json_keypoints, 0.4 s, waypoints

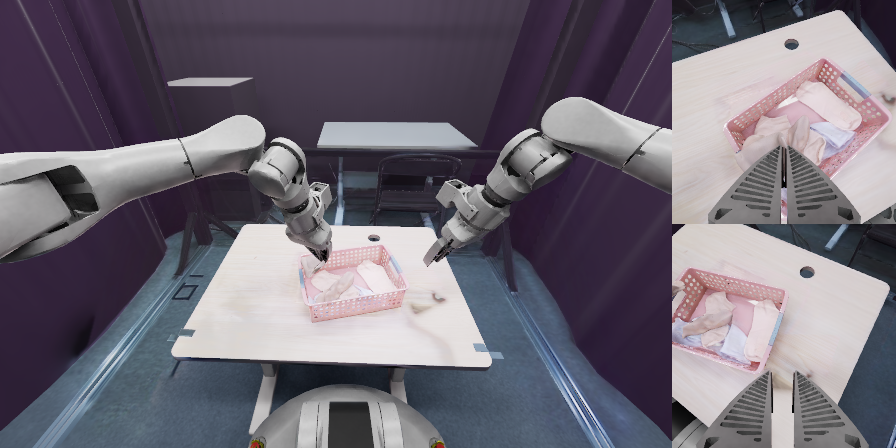R 425 -223 173, 30 23 -92, 50 -87 -5, 27. L 439 64 166, 37 -18 -91, -44 -90 0, 2. Base. Camera -120 25 641, 84 1 -55, 1 -100 0
{"right": {"points": [388.8, -251.1, 283.9, 413.4, -203.0, 174.2, 436.7, -243.7, 171.6]}, "left": {"points": [394.3, 85.9, 274.9, 433.8, 53.8, 165.6, 443.6, 73.9, 165.5]}, "base": [0.0, 0.0, 0.000]}

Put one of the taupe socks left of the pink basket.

{"right": {"points": [388.7, -251.0, 283.8, 412.9, -202.2, 174.2, 436.9, -244.2, 171.5]}, "left": {"points": [393.4, 99.0, 289.3, 433.8, 69.4, 179.8, 442.5, 87.3, 180.0]}, "base": [-0.2, 0.2, 0.000]}
